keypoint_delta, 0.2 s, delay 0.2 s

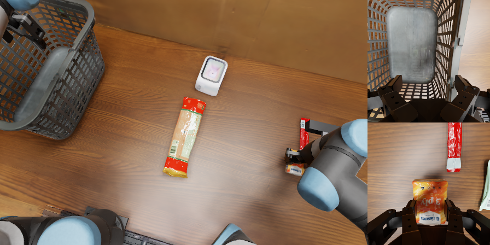R 354 728 131, 0 100 0, 97 0 -25, 40. L -389 474 382, 0 100 -1, 97 0 -26, 85. Camera 820, 0 94 34, 100 0 0

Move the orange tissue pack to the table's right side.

R555544472539500491462500510 L500500500504500499496500501
